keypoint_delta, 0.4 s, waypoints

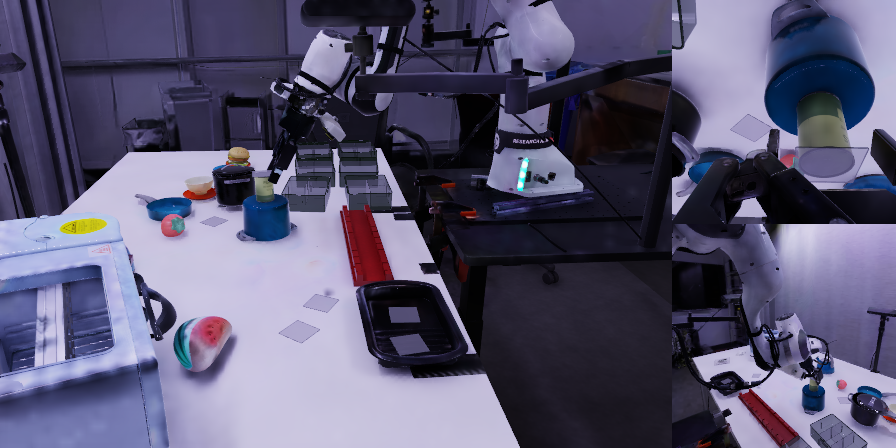R -148 395 1250, -44 89 -7, 15 0 -99, 71. Camera 534, 0 38 92, 100 0 0

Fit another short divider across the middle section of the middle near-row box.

R533505501459473496457474496
